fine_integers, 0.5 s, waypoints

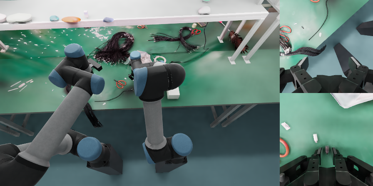R 591 -16 31, 0 0 -100, 11 -99 0, 22. L 330 243 320, 1 -2 -100, -67 -74 1, 85. Camera -182 -23 1049, 53 -1 -85, -4 -100 -1
59064,-1578,3067,-31363,-1740,19,2157,33040,24324,32001,29195,-11210,172,8490

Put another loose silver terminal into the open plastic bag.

59004,-1575,2102,-31361,-1719,40,2124,33036,24325,31995,29195,-11210,169,8491
